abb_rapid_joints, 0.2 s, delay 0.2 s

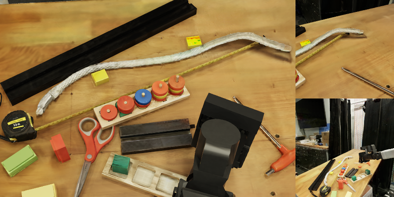R joints -11 101 76 3 7 3, 516 -118 80, 88 -29 -38, -32 -95 -1, 48. Camera 150 -1 777, 52 5 -85, 9 -100 0
MoveAbsJ [-11.1,101.4,76.4,2.9,6.7,3.5], vmax, fine, tool0;
g_MoveTo 48.2;

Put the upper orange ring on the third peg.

MoveAbsJ [-11.6,103.0,74.6,3.0,5.3,2.7], vmax, fine, tool0;
g_MoveTo 48.9;
